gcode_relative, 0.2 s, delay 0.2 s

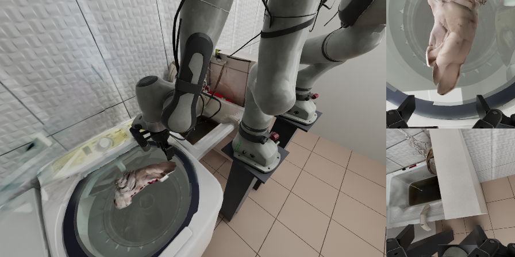R 195 -345 486, 37 26 -89, -10 -94 -32, 88. L 216 561 152, 0 5 -100, 100 -5 0, 88. Camera -183 706 700, 55 -45 -70, -66 -75 -4

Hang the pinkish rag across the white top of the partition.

T1 G91 G1 X0.0 Y0.0 Z0.0 A0.0 B0.0 C0.0 S87.9
T2 G91 G1 X-6.1 Y-1.5 Z-31.2 A5.3 B-2.0 C-0.1 S88.2
